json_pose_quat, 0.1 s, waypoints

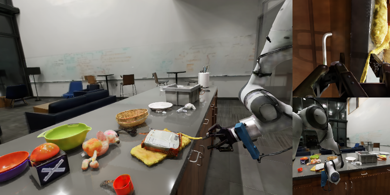R 469 63 -2, 61 63 -49, 40 29 87, 43. Camera -17 562 377, 90 -37 -21, -39 -92 -6
{"arm": {"position": [0.469, 0.063, -0.002], "rotation": [0.169, 0.360, 0.784, 0.477], "gripper": 0.043}}

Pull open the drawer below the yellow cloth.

{"arm": {"position": [0.481, 0.047, -0.046], "rotation": [0.166, 0.340, 0.790, 0.481]}}
